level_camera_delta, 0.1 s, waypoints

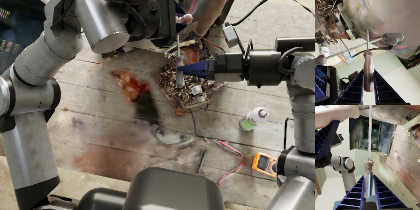R 62 646 270, -97 21 14, 22 97 8, 21. L 65 585 374, 55 73 40, -8 -43 90, 20. Camera 1023, 0 96 26, 100 0 0

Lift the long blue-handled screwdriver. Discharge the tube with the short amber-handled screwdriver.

R498500505500500500479 L500500500500499501480
